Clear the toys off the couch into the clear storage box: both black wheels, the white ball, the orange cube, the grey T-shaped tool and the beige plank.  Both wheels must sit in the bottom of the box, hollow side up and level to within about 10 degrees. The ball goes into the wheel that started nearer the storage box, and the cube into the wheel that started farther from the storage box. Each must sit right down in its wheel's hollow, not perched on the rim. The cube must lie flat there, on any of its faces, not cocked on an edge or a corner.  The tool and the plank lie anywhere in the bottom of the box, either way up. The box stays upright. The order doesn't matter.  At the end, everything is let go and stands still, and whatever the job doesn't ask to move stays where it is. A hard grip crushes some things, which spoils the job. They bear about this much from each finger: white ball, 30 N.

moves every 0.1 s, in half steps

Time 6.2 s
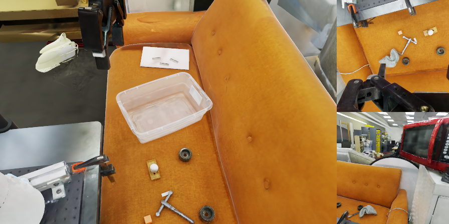C553 R474573334497598480512521597087e372497290

R503528492501506503463
R503558484503514503463
R505574480503518503467
R508590477505522504477
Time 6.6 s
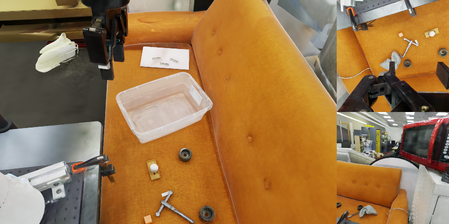C553 R474580333495598480516521597058e373497290

R509594475507524505487
R509598474507526505500
R507574479506520502500
R507574479506522502500
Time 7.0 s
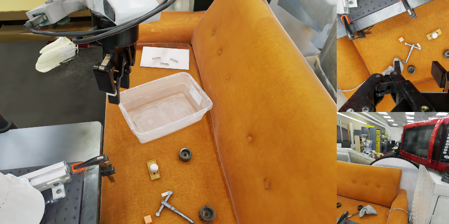C553 R475593329490598482524520595049e377495292

R507576481506522502500
R508588477508526503500
R507570481506520502500
R507576479505522504500
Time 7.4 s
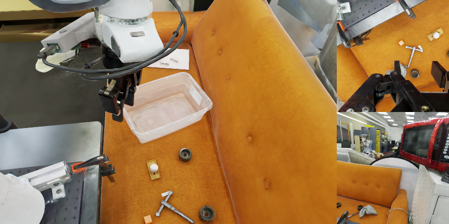C553 R476604326487598485533518593049e382494293

R507578479506522502500
R508590477508526503500
R507572481506520502500
R505576479505522504500
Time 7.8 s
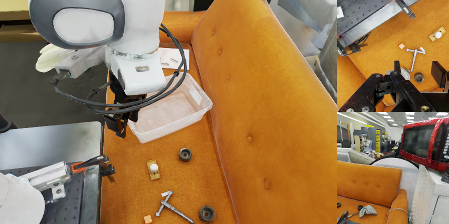C553 R477615323484598488541517590049e389492295

R507578479508522503500
R508590477508526503500
R507572481506520502500
R507576481505522504500
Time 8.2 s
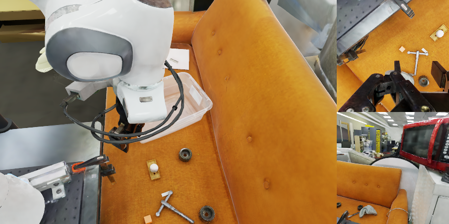C553 R477626320482598492548516586049e398491296

R509580482506522502500
R508590477508526503500
R505572480505520504500
R505576479507522505500
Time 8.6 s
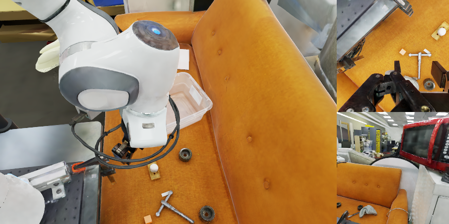C553 R478637318479598497556514582049e409491296

R507580479506524502500
R509590475508526503500
R505574480506520502500
R505578479505520504500
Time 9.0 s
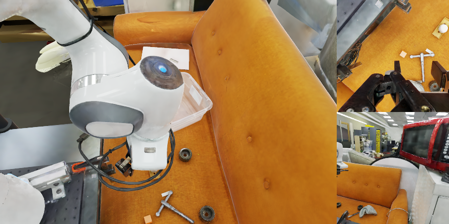C553 R479648315478598502563513576049e423493294

R507582479506522502500
R511592476506524502500
R509574482506520502500
R509578480505522504500
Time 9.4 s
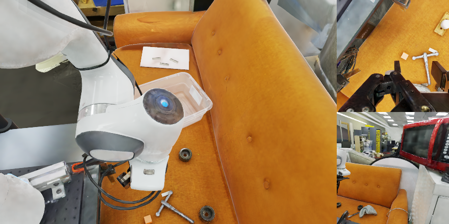C553 R479659312478597506570512571049e436497292

R513582481505522504500
R516592478508524503500
R514574484506520502500
R512580483508520503500
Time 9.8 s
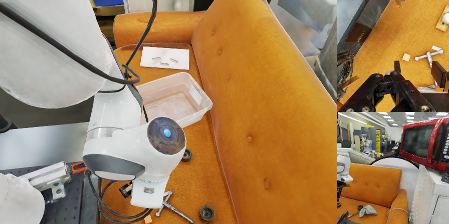C553 R480670309477597510576511564049e449504289

R515584482508520503500
R516594478508522501500
R514576479506516500500
R512582477508518501500
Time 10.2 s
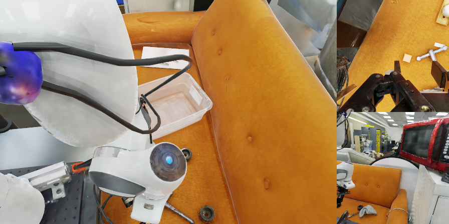C553 R480681306478596515582510556049e461513284

R514586477508518501500
R515594476509520499500
R513578481506516500500
R512582483508516501500
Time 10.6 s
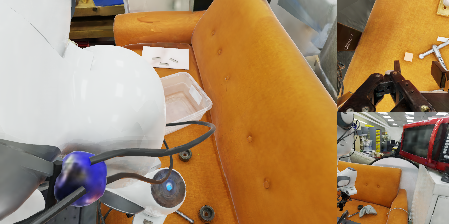C553 R481692303478596519587510549049e470524277

R512586483509518499500
R516594480509520499500
R512576485507516498500
R511582487509518499500
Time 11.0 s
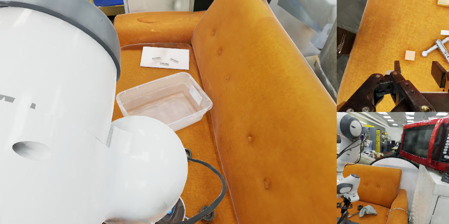C553 R482704300480595524591509541049e476536269

R513582488510518497500
R512578489508518496500
R512574491508516496500
R510564495508514496500
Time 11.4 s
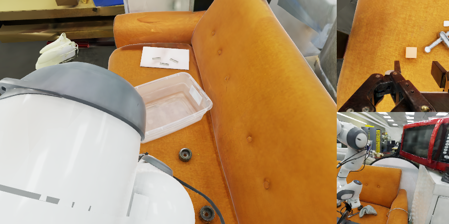C553 R483714298482594527594508534049e478547262

R511554500508512496500
R512542502506510496500
R510528501506506496500
R509522503504502495500
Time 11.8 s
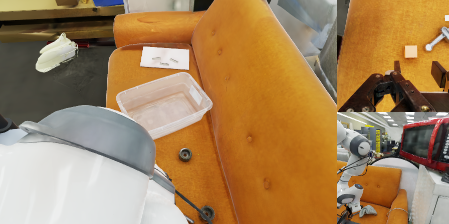C553 R483721297484594530595507530049e479555258

R507518505504500495500
R507518505
R505518504
R505520504
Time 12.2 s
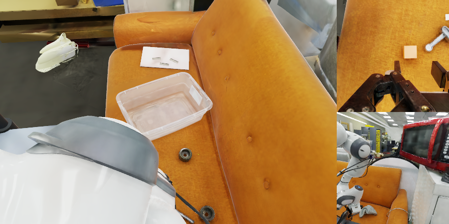C553 R483723298484594530595506530049e480558258

R506518502
R504512501
R504506499
R503502499
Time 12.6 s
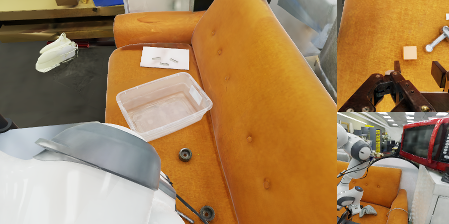C553 R483725298484594531595506530049e480560257

hold
hold
hold
hold
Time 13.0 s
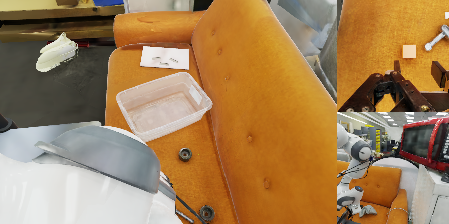C553 R484726298485594531595505530049e480560257

hold
R495512509501498498500
R490526516
R488540521500494500500
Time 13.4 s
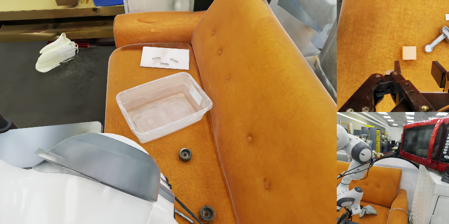C553 R484726298486594532595504531049e479561256

R488550523500494500500
R495542515
R498540512
R499538510
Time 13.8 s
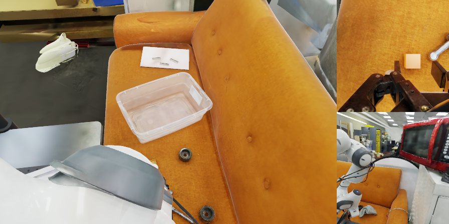C553 R481731301486593533595503532049e480568256

R499536508
R500528506
R499526504
R499524502
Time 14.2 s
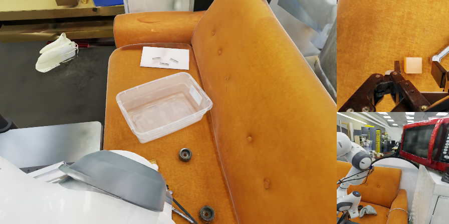C553 R481735303486593533595503532049e480572257

R499524502
R499526502
R499526502
R497522501
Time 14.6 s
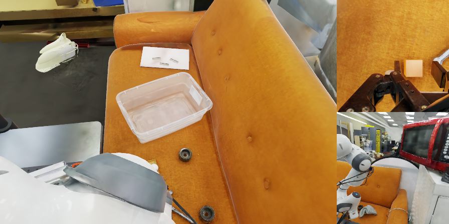C553 R481738304486593533595503532049e481574257

R499516497
R499512496496496501500
R500508494496496501500
R500506494496496501500
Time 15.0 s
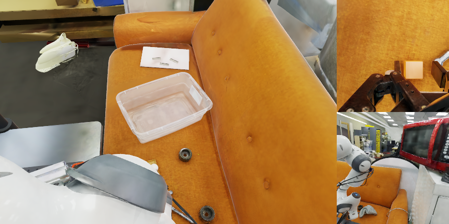C553 R481739305486593533595503532049e481576258

R498506495
R498506495
R498506495
R498504495
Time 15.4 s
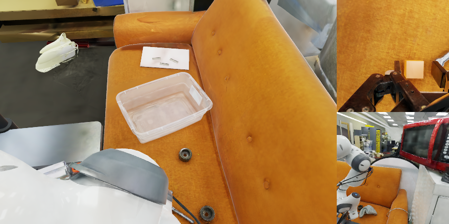C553 R481740304485594531594503535049e481576259

hold
hold
hold
hold
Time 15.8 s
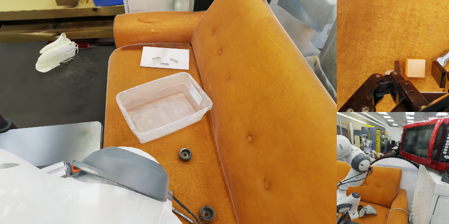C553 R481740304485594531594504534049e482576260

hold
hold
R499498502500502500460
R499498502500502500460
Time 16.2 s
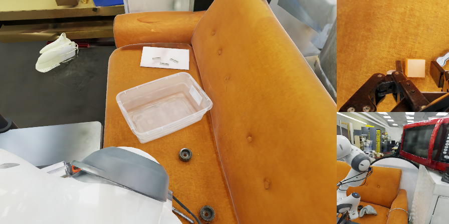C553 R481740304485594531594504534040e482576260

R499498502500500500460
R499498502500500500464
R499498502500500500474
R499498502500500500475
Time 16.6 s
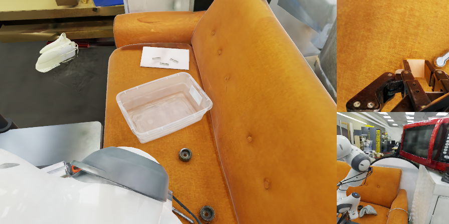C553 R481740304485594531594504533025e482575260

R499498502500500500475
R499498502500500500475
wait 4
R518464491500504500490
R536432481499508502490
R564422482499516502490
R581418486501524503490
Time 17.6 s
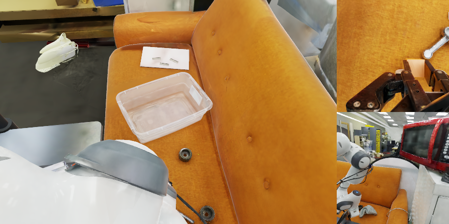C553 R487735302488595530596503528025e482571260

R585426494504528506490
R560444498504522508490
R563460503504522508490
R570472506504524508490
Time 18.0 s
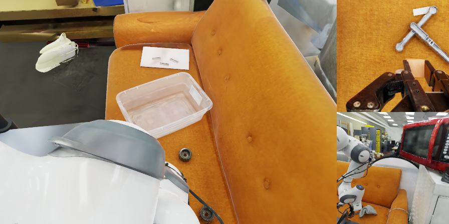C553 R498728302492595531599504516025e482563261

R586480509504528506490
R573484509504522506490
R579488511504522506490
R583490512502524507490
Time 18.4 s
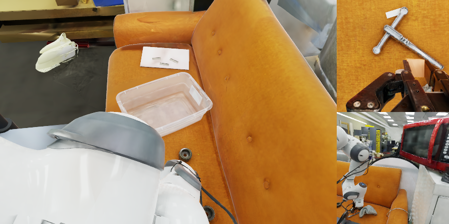C553 R509726303495594533600504503025e482562263

R595492514502526507490
R578492513502520505490
R581496511502520505490
R580502507502522507490
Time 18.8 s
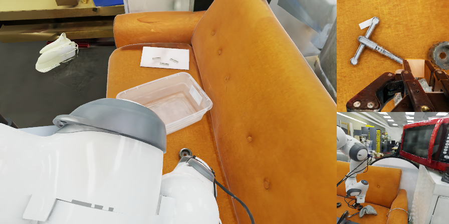C553 R521725306499594534600505491025e483562267

R581506505502524507490
R576512506502520507490
R566518506502516507490
R551522505502512505490
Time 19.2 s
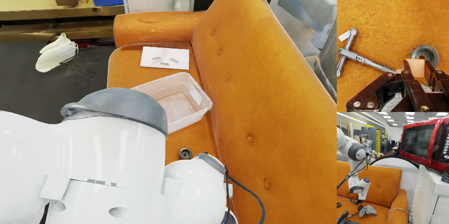C553 R532724308501594534598506481025e485564272

R542522502501510504490
R530520500501506504490
R522522499502504505490
R519522500502502505490
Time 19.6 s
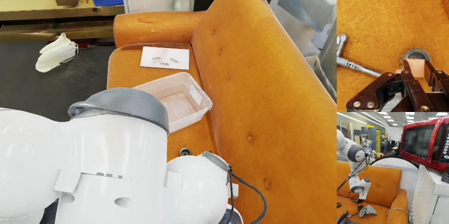C553 R536726309502594534597506478025e485566274

R517522500
R517524500
R517524500
R515522499
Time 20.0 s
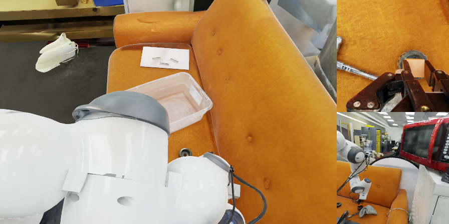C553 R537728309502594535597507477025e485568275

R511518498
R510514497
R506510496500498506490
R505508493500498506490
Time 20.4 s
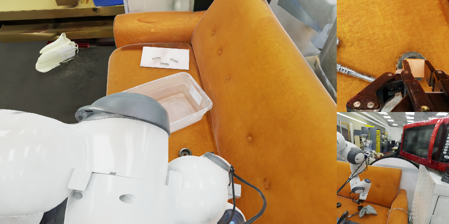C553 R538729310502594535597507477025e486570276

R505506493
R505506493
R504506495
R501504496
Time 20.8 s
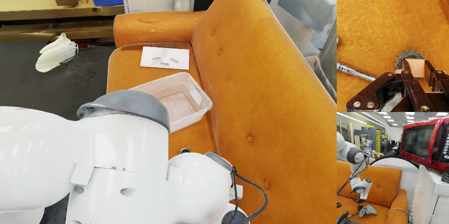C553 R539729309500594535597509478025e486570277

R501504498
hold
hold
hold
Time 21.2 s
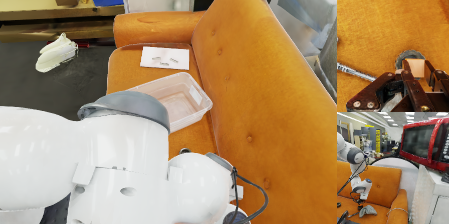C553 R539730309499594535597509478025e486571277

hold
hold
R498508499
R496518501
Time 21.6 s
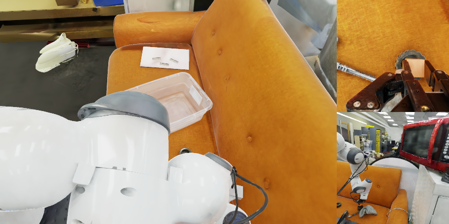C553 R539730309499594535597509478025e486571277

R496518501
R498516499
R501510498
R503506499
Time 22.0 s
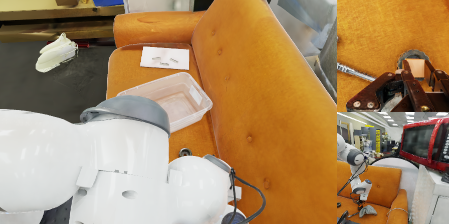C553 R538732309498594535597510478025e486573277

R503508499
R503512499
R503518499
R503522499
